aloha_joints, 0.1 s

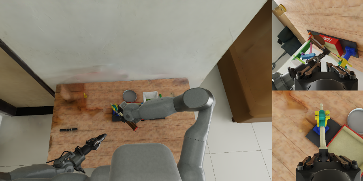R joints 48 73 -98 108 145 -25 37, 413 42 114, 20 19 -96, 67 -74 0, 25. L joints 75 16 24 -137 87 36 -11, 281 161 198, 63 -67 -38, 37 70 -62, 16. Camera 48 -18 1272, 44 -2 -90, -4 -100 0
[1.304, 0.283, 0.425, -2.396, 1.519, 0.622, -0.191, 0.18, 0.836, 1.272, -1.717, 1.893, 2.536, -0.428, 0.639, 0.28]

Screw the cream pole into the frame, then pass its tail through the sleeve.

[1.304, 0.283, 0.425, -2.396, 1.519, 0.622, -0.191, 0.17, 0.833, 1.274, -1.716, 1.893, 2.541, -0.427, 0.639, 0.00]
